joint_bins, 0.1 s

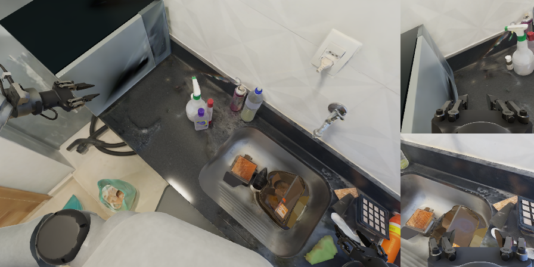R joints 9 -54 -53 130 84 -35 -25, 270 -462 182, 61 15 -78, 14 -99 -8, 71. L joints 151 -32 -133 -118 -52 26 47, 374 456 298, 75 -29 -59, -55 -78 -31, 34. Camera 123 -26 935, 34 14 -93, 37 -93 0

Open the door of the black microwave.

123 128 130 129 132 127 132 189 129 131 125 129 131 128 129 62
